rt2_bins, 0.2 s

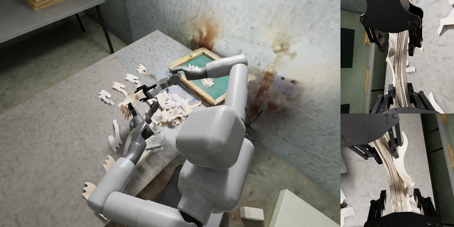R 534 -241 219, 71 52 -47, 63 -18 75, 51. L 531 -162 212, 77 -55 -31, -42 -7 -91, 26. Camera 48 234 1023, 27 -48 -84, -87 -49 0

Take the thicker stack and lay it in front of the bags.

0 117 120 134 128 128 128 73 128 128 128 128 128 128 255
